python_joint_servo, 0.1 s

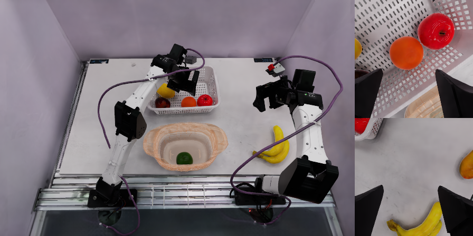R joints -16 75 70 -43 -30 -28, 339 -325 218, 69 32 -65, 42 -91 -1, 84. L joints -31 141 147 -67 14 -8, 450 -13 138, 28 -44 -85, -48 -83 28, 84. Camera -172 19 959, 50 1 -86, -1 -100 -2
right.servo_j([-0.272, 1.313, 1.226, -0.752, -0.522, -0.481])
right.gripper.move(0.084)
left.servo_j([-0.533, 2.468, 2.561, -1.165, 0.241, -0.141])
left.gripper.move(0.084)

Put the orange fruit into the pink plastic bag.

left.servo_j([-0.524, 2.399, 2.450, -1.096, 0.249, -0.143])
